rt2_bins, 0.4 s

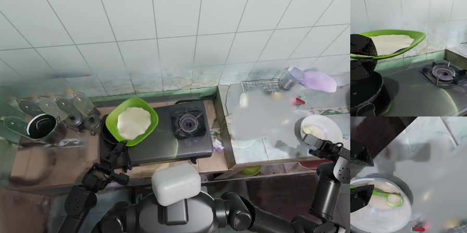R 281 -773 362, 35 -25 -90, 73 -52 44, 35. L 352 242 423, 79 -41 -45, -41 18 -89, 3. Camera 41 -1 1406, 41 -2 -91, -6 -100 0

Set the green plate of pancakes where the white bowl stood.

0 144 211 144 127 102 178 156 146 66 134 130 127 89 255
